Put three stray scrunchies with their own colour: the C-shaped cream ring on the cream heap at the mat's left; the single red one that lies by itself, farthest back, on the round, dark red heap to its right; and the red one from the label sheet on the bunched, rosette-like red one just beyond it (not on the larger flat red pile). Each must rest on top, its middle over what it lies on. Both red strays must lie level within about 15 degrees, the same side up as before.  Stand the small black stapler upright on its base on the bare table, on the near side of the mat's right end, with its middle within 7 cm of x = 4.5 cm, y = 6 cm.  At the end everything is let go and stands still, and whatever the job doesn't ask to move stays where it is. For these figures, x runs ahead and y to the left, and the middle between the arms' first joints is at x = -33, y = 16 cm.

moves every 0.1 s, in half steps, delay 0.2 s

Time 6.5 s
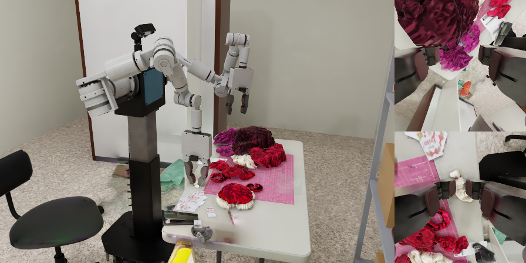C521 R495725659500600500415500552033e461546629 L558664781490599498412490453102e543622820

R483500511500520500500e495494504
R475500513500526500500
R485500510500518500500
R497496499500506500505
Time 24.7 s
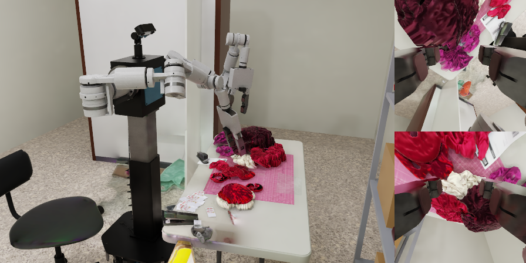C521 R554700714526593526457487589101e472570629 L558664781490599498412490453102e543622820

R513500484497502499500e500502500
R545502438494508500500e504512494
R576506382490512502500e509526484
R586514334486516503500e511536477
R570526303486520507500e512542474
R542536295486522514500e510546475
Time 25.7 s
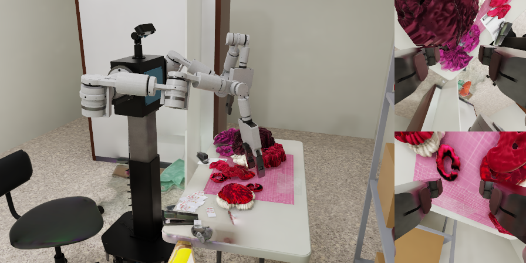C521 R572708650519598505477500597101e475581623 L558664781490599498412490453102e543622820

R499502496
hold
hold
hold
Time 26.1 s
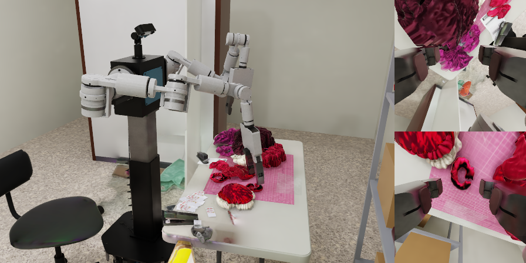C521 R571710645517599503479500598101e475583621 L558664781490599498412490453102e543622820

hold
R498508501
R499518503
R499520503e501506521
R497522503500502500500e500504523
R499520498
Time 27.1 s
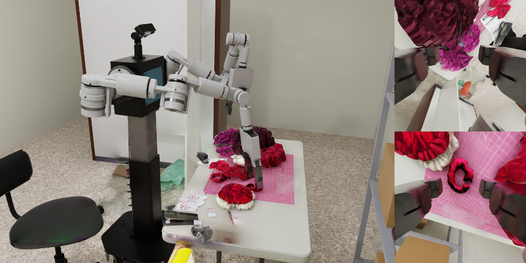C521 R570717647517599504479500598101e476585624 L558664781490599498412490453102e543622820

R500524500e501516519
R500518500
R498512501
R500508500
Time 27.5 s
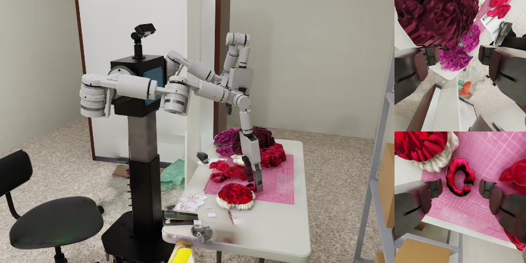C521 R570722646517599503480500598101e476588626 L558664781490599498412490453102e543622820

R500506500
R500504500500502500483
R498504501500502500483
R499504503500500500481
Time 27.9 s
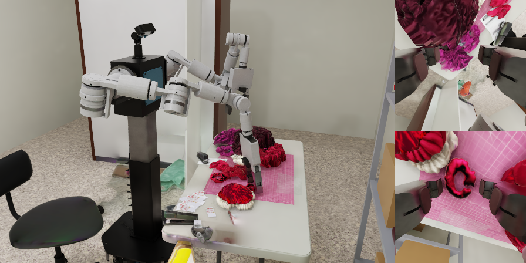C521 R570723646517599503480500598083e476589627 L558664781490599498412490453102e543622820

R500502500500500500484
R500500500500500500507
hold
R500496500
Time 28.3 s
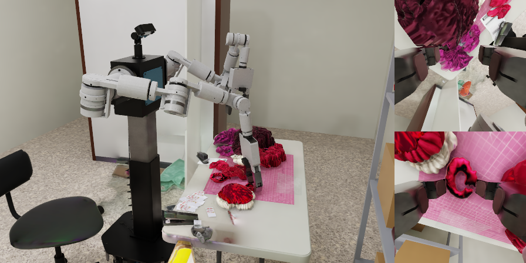C521 R570723646517599503480500598062e476589627 L558664781490599498412490453102e543622820

R500492500
R500484500
R502476499
R502472499
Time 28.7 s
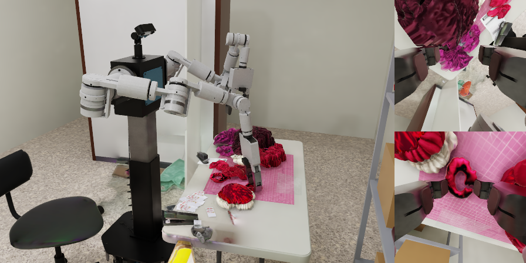C521 R570722647517598503479500598065e476588627 L558664781490599498412490453102e543622820

R500472500
R502472499
R502472499
R500472500
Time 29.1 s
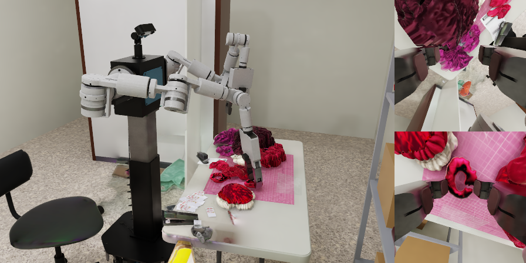C521 R570716647517598503480501598065e475584626 L558664781490599498412490453102e543622820

R501472497
R502472499e498486507
R500472500
R502472499
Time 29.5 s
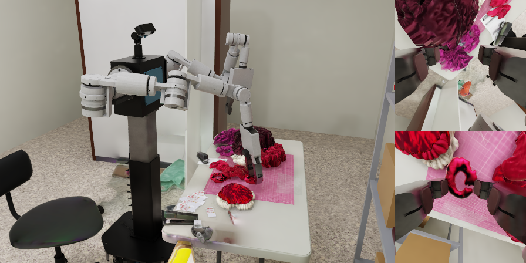C521 R570710647517598504480500598065e475580626 L558664781490599498412490453102e543622820

R502472499
R500472500
R502472499
R502484499
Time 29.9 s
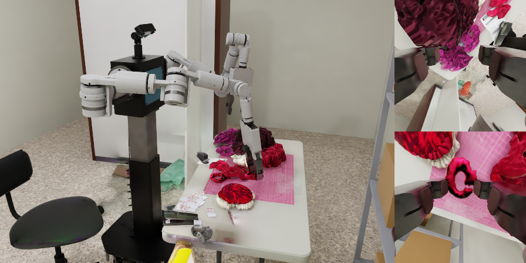C521 R571705646517598503480501598065e474577626 L558664781490599498412490453102e543622820

R500496500
R500500500
hold
hold
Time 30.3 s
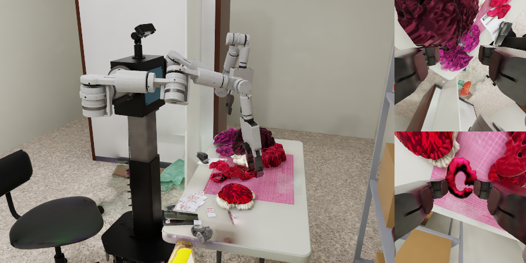C521 R570703646517598503480500598065e474576626 L558664781490599498412490453102e543622820

hold
hold
R501498497e501500502
R503492490499496498500e497488491
R500486477497494497500e491470471
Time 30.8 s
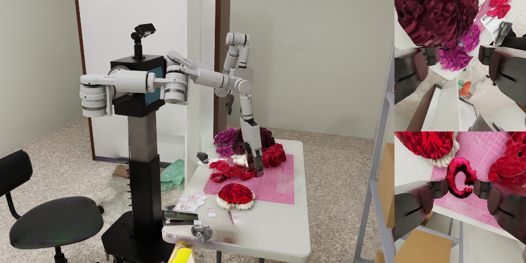C521 R571703646517598503480500598065e474574625 L558664781490599498412490453102e543622820

R492484460496494495500e486454456
R479488448498494494500e478440446
R459494434e473436444
R446496422498500501500e468438443
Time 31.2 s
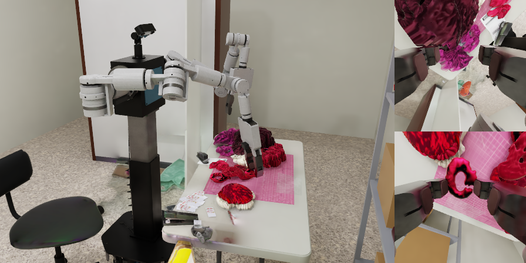C521 R567700639520598503474502597065e470565617 L558664781490599498412490453102e543622820

R430500421499504503500e465440445
R422506427501506504500e462444450
R424506434502506506500e465454457
R438504448501508504500e471466468
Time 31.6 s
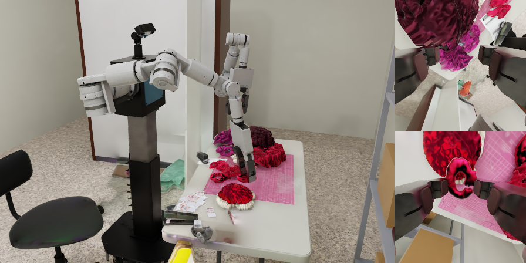C521 R554701626518598503476501597065e464555607 L558664781490599498412490453102e543622820

R466502470e482478481
R486500486e493492494
R497500497
hold
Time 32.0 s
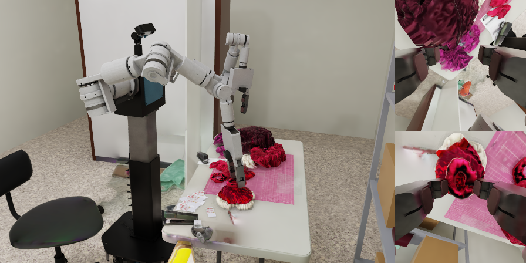C521 R545702619517599503479500598065e460549602 L558664781490599498412490453102e543622820

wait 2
R502504499
R500512500
R500516500
R500516500
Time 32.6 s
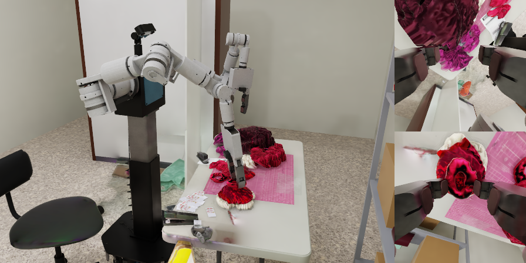C521 R545702619517598503479501598065e460549602 L558664781490599498412490453102e543622820

R500514500
R500510500
R500508500
R500508500
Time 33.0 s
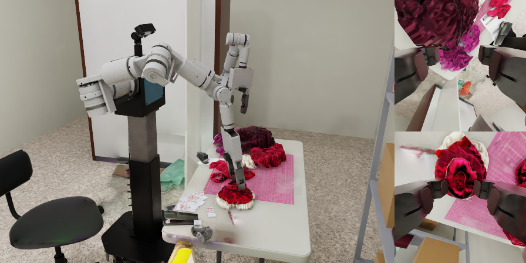C521 R545705619517598503479500598065e461550602 L558664781490599498412490453102e543622820

R500506500501500502531
R500502500501500502531
R501500502500500500508
R500498500
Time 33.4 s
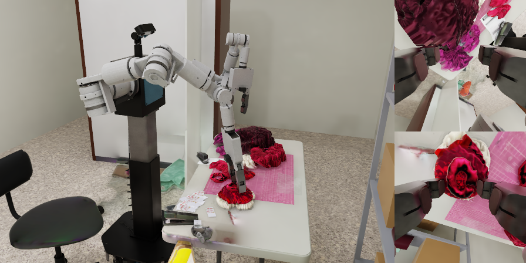C521 R545707619517599504480500598095e461551602 L558664781490599498412490453102e543622820

R500486500
R500476500
R500472500
R500472500
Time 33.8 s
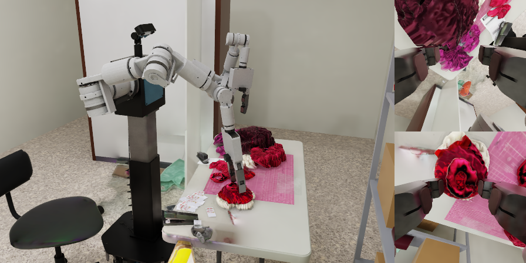C521 R545705619517599503480500598091e461551602 L558664781490599498412490453102e543622820

R503474501500500500506
R502476499
R502476499
R500476500499500498506
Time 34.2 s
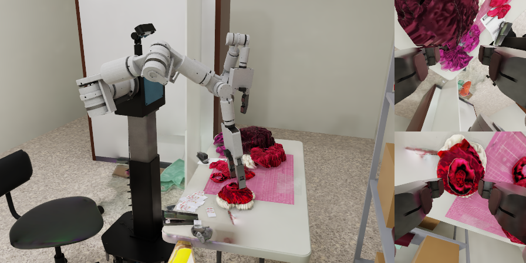C521 R545699619516599503479500598094e459547602 L558664781490599498412490453102e543622820

R500478500500500500505
R502476499
R503478501500500500506
R500478500
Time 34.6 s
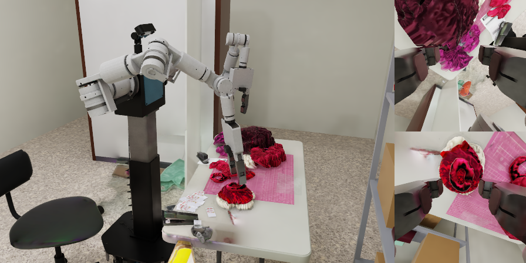C521 R545694618516599503480500598099e458545602 L558664781490599498412490453102e543622820

R500486500
R502496499
hold
hold
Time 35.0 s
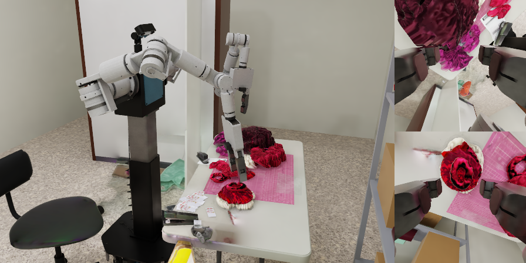C521 R545691619516599503480500598101e457544602 L558664781490599498412490453102e543623818

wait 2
L492514490503500501500e498508490
L472548465510502505500e492530462
L441590432519504506500e480556429
L406620407524508506500e464578402
L376630390523512504500e447588385
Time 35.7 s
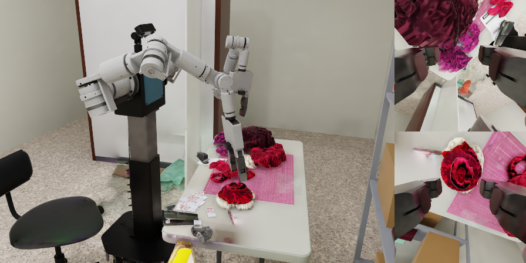C521 R545691619516599503480500598101e457544602 L550677771488599508412493453102e538631808

L356622381519514499500e430588379
L346602382511516496500e419578385
L349578392503516497500e416564401
L377550415497512499500e430546426
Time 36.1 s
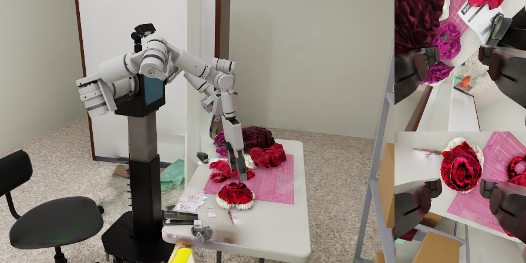C521 R545691619516599503480500598101e457544602 L524700750490597521409499459102e528644789

L423526447497506499500e454526455
L470508481e482508481
L492502496
hold
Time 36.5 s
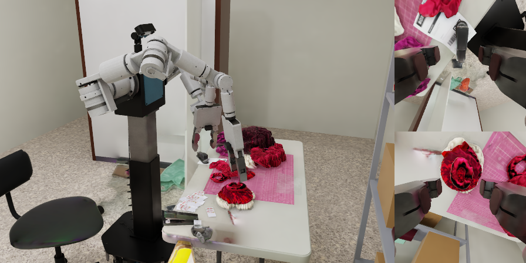C521 R545691619516599503480500598101e457544602 L506706737492598520406499465102e517652777

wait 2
L499508498498500501481
L500518496494500502481
L500520496494500502481e519502534
L499520498494500502482e518500532
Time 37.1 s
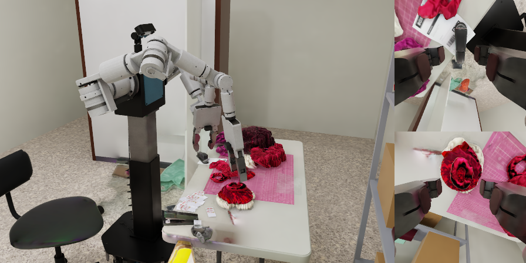C521 R545691619516599503480500598101e457544602 L506709736491598517407498464076e518653779

L503522501
L501524502
L499524503501500502496
L498524501501500502495
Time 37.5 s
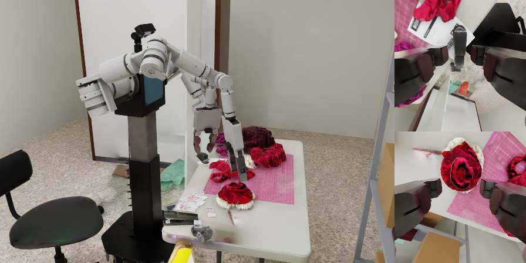C521 R545691619516599503480500598101e457544602 L506713735491599514407496465062e519654784

L500524500
L501524502e482520502
L501518502500500500491e478522498
L496510500500500500492
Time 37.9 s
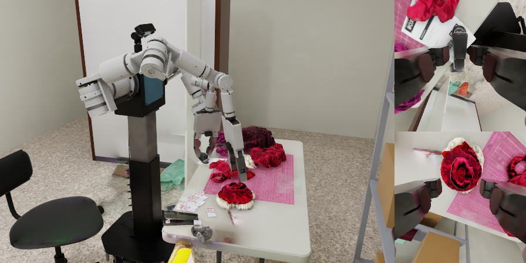C521 R545691619516599503480500598101e457544602 L507718736491598515407497465055e518657785

L497504499500500500479
L498502501500500500480
L500500500500500500506
hold
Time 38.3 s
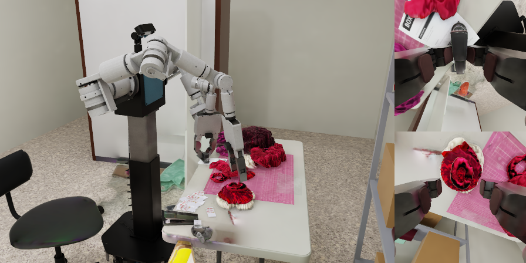C521 R545691619516599503480500598101e457544602 L507719736491598515407497464028e516658786

hold
L500500500500500500505
hold
hold
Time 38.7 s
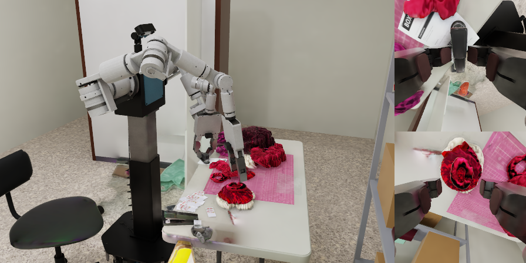C521 R545691619516599503480500598101e457544602 L507719736491598515407497464029e516659786

L500500500500500500505
hold
hold
hold
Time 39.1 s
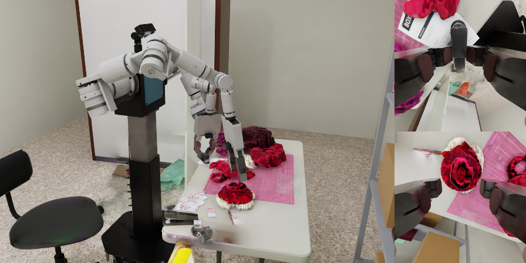C521 R545691619516599503480500598101e457544602 L507719736491598515407497464030e516658786

hold
L500496500
L500490500
L500482500
L498478501
L499476498
L501474497
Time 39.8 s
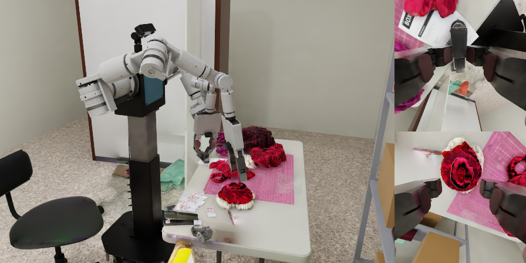C521 R545691619516599503480500598101e457544602 L506716737490598516407496464030e516657784

L502474499
L500476500
L499476498
L499474498e523474498
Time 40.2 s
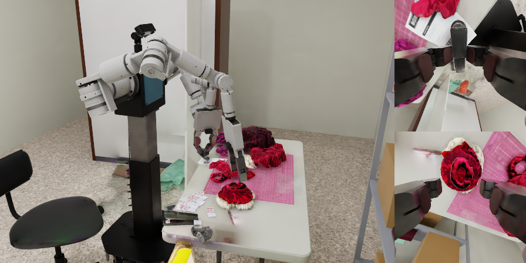C521 R545691619516599503480500598101e457544602 L506711737490598516407496464030e517655782

L499486498e523478504
L504496499
hold
hold
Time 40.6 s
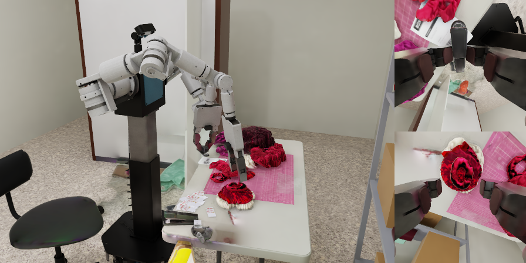C521 R545691619516599503480500598101e457544602 L506707735490598515407496465030e519652780

hold
L497500486498504501500e500496494
L489502448492514503500e501486480
L483502402486524503500e500474466
L479502367480532503500e500464453
L479500346477538502500e498458448
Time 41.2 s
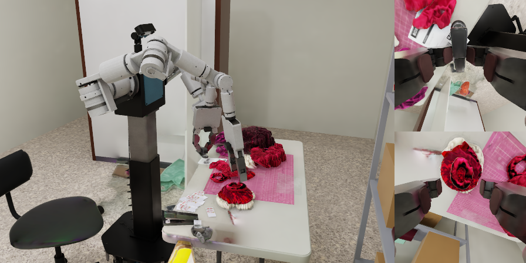C521 R545691619516599503480500598101e457544602 L503708721490599508403492478030e519648775

L485498337476540498500e494454444
L490496341476540492500e493454447
L496494363479536491500e492458454
L499494394484528491500e494468466
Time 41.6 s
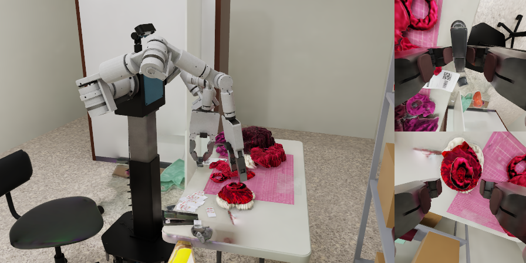C521 R545691619516599503480500598101e457544602 L500708690492599494401492506030e519641767

L500496436489516493500e495480481
L501498478497506497500e500494494
L500500496
hold
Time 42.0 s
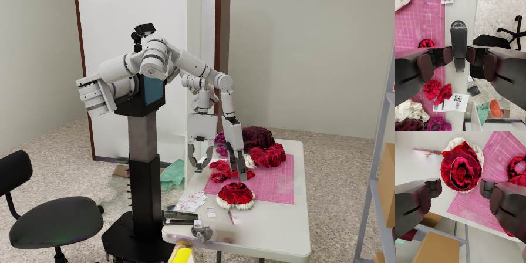C521 R545691619516599503480500598101e457544602 L500708675495599487402498520030e517636761

hold
hold
L500508500
L500520500
L500524500
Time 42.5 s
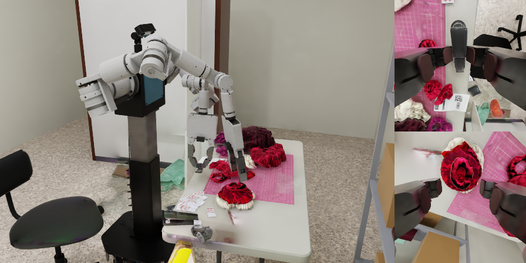C521 R545691619516599503480500598101e457544602 L500708675495599487402498521030e517636761

L501524502
L501522502e482530502
L500522500e479532501
L494524500
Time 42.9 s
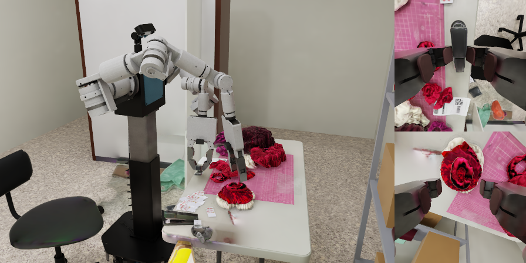C521 R545691619516599503480500598101e457544602 L501713675496599487402499521030e516638761

L496524501
L500520500
L500514500e485520501
L500510500e480522499
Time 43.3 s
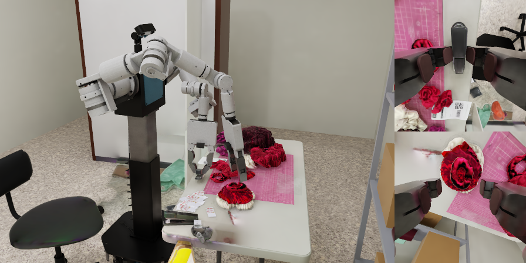C521 R545691619516599503480500598101e457544602 L500717674495599487402498521030e513643762

L496510500
L496508501499500503528
L500504500501500502528
L500500500500500500507
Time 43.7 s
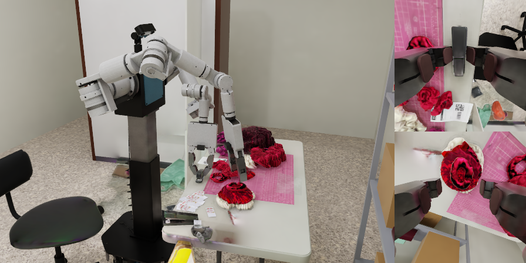C521 R545691619516599503480500598101e457544602 L500719675495599487402498521049e512645762

L500496500e489508498
L501488502e489504493
L497478499
L499472498
